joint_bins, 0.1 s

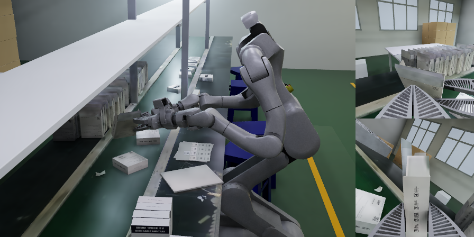R joints -73 -24 -8 -122 -12 -8 20, 546 -63 140, 83 52 -21, 56 -69 46, 43. L joints 77 19 7 -144 -12 38 -11, 513 44 207, 84 -49 -24, -50 -86 0, 0. Base. Camera 126 1742 848, 10 -93 -34, -99 -11 0

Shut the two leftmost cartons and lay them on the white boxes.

128 128 128 128 128 128 128 85 128 128 128 128 128 128 128 0 128 128 128
